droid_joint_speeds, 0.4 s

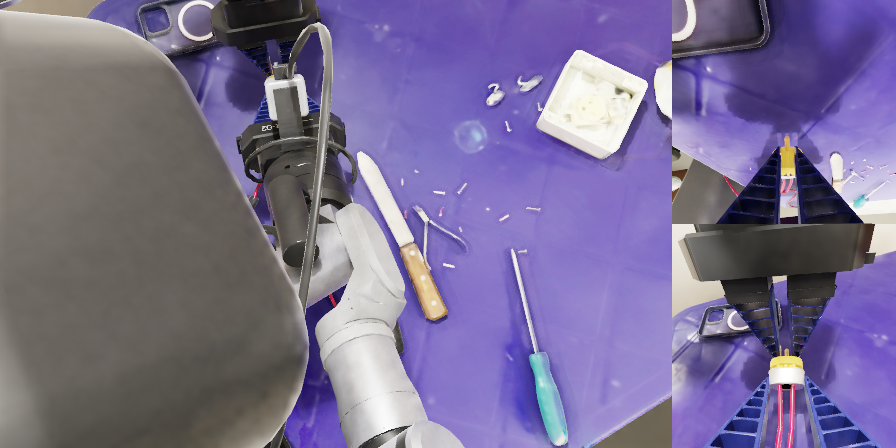R joints -42 -7 85 -64 -12 8 -61, 243 221 64, 20 82 -54, 96 -27 -6, 34. L joints -10 37 -10 -86 59 84 12, 253 253 63, -10 -33 -94, 95 -30 1, 14. Camera 154 -84 1028, 7 14 -99, 88 -47 0

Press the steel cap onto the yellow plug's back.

[0.20, 0.03, -0.15, 0.06, 0.22, -0.12, -0.14, 1.00, -0.03, 0.00, 0.02, 0.11, 0.10, 0.01, 0.10, 1.00]
